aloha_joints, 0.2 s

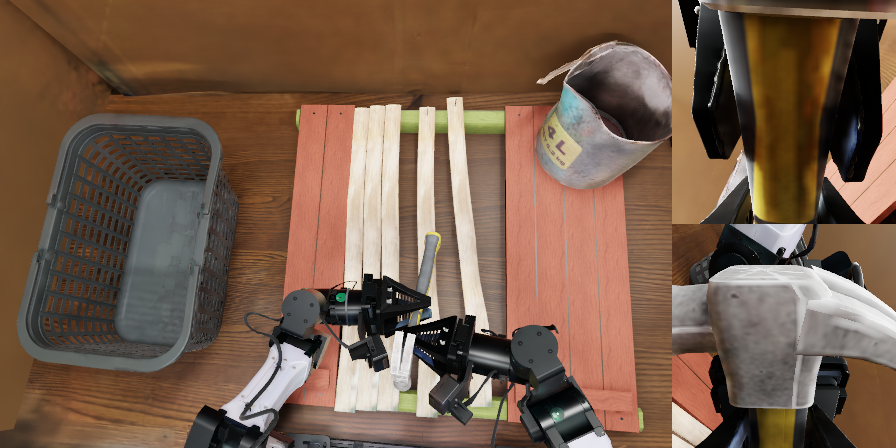R joints 27 56 36 4 -50 -79, 206 3 284, 20 97 -16, 43 6 90, 25. L joints -20 87 33 63 69 55, 255 -15 262, 1 -100 6, -44 -6 -90, 29. Camera 156 7 1128, 26 13 -96, 4 -99 -13
[-0.350, 1.513, 0.572, 1.102, 1.196, 0.964, 0.28, 0.469, 0.971, 0.626, 0.074, -0.880, -1.376, 0.25]

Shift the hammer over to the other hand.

[-0.350, 1.519, 0.578, 1.111, 1.208, 0.957, 0.00, 0.469, 0.969, 0.626, 0.083, -0.881, -1.366, 0.00]
